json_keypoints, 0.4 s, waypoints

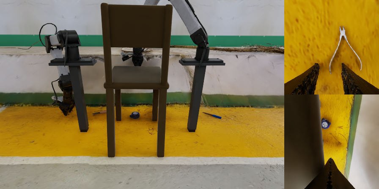R 187 2 322, 0 0 -100, 100 1 0, 0. L 184 488 16, 11 23 -97, 96 -28 4, 40. Camera -830 5 585, 92 -3 -39, -3 -100 1
{"right": {"points": [188.1, 1.7, 442.2, 177.5, 2.0, 322.2, 197.5, 2.1, 322.1]}, "left": {"points": [170.4, 460.5, 131.8, 212.8, 480.1, 17.2, 154.8, 496.8, 14.6]}}

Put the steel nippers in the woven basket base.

{"right": {"points": [94.1, -6.7, 434.9, 57.5, -9.2, 320.2, 77.0, -9.3, 315.8]}, "left": {"points": [170.3, 460.4, 131.8, 212.6, 479.9, 17.2, 154.6, 496.6, 14.5]}}
